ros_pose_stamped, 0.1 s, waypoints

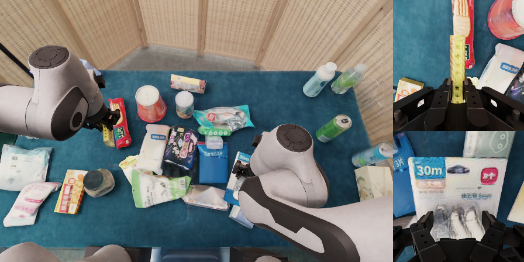R 295 -179 103, -8 3 -100, -28 -96 -1, 71. L 416 296 178, -1 3 -100, 30 -95 -3, 14. Camera 147 2 851, 38 1 -93, 6 -100 2
right_pose: {position: {x: 0.2950, y: -0.1786, z: 0.1032}, orientation: {x: -0.989, y: 0.140, z: 0.041, w: 0.009}}
right_gripper: {position: 0.0711}
left_pose: {position: {x: 0.4155, y: 0.2957, z: 0.1785}, orientation: {x: -0.989, y: -0.149, z: 0.004, w: 0.014}}
left_gripper: {position: 0.0137}

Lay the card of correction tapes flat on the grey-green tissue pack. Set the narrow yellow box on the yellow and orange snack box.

right_pose: {position: {x: 0.2911, y: -0.2119, z: 0.0827}, orientation: {x: -0.979, y: 0.198, z: 0.043, w: 0.005}}
right_gripper: {position: 0.0311}
left_pose: {position: {x: 0.3592, y: 0.3296, z: 0.1795}, orientation: {x: -0.989, y: -0.147, z: -0.002, w: 0.001}}
left_gripper: {position: 0.0000}
